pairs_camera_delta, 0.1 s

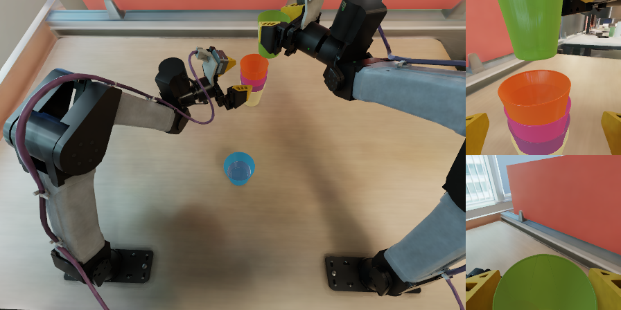R 94 -313 463, -69 -64 34, 72 -63 29, 72. L 19 -218 549, 90 -40 15, 43 82 -37, 93. Camera 553, -2 -41 -91

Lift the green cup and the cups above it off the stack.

R: position x=+62 y=-14 z=+9 rotation rx=+1.7 ry=+2.4 rz=+5.6 grip=-3 | L: position x=+31 y=-20 z=+16 rotation rx=-1.8 ry=-1.9 rz=-1.9
